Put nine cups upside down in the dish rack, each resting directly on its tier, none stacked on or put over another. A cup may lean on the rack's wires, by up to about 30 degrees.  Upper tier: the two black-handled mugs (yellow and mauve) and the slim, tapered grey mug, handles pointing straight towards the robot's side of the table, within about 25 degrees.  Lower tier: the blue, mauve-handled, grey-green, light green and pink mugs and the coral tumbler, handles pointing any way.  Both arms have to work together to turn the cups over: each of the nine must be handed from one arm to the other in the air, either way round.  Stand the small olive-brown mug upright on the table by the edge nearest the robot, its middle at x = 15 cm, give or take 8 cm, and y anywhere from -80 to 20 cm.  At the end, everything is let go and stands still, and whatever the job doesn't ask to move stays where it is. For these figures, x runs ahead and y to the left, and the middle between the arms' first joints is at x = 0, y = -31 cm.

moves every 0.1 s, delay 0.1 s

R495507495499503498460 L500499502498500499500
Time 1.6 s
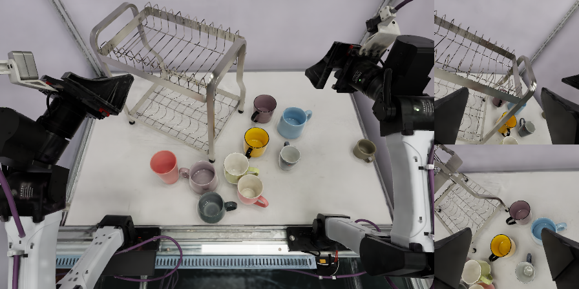C560 R564612367469530590593530522091 L447588342540480589576453455091

R491514490497506496460 L500499504497499499500
R480519483496505495460 L501496505496499498500
R472516477497503495487 L501490504497499498500
R471514476498503495491 L501482501499500497500
R483509483499504497500 L500481497
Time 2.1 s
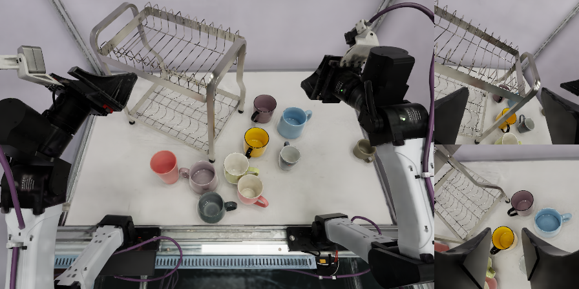C560 R556618362470536588594526521040 L448591345540486590576450459091

R484511485499504497500 L501481497501500497500
R482513485498504497500 L502482497500500497500
R472516481498501496500 L502480498500500497500
R478510484 L501482498
R482510485499502498500 L500484498500499497500
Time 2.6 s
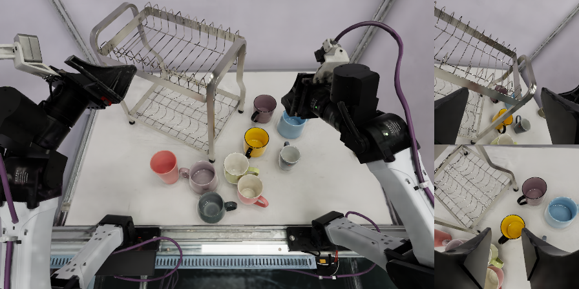C560 R543624355469541586595521524040 L448587347540487591575448459091

R481511485498503498500 L501484498500499497500
R473513481498501498500 L502481498500500497500
R476512484 L501482498501500497500
R478514486497502497500 L500483498501500497500
R477517487496502497500 L500483498500499497500
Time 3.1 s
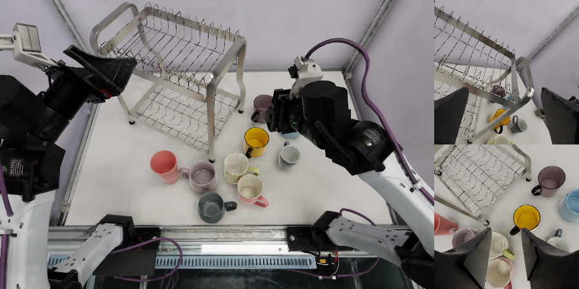C560 R532628348466544584594519528040 L449585348540490591574445461091

R469519484496500496500 L501480497500500497500
R475516487497500497500 L501480497501500497500
R476516487497501497500 L501482497501500497500
R476517487496501496500 L502483498500500497500
R469519483496499496500 L502480499500500497500
